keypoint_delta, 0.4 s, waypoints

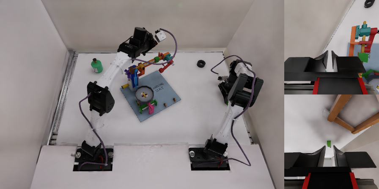R 525 929 488, 2 97 -25, 99 2 15, 28. L 24 682 715, 46 49 74, 54 50 -67, 15. Camera 950, -1 87 50, 100 1 0

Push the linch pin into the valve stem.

R501504503505502503496501501 L500500500502503497498498503
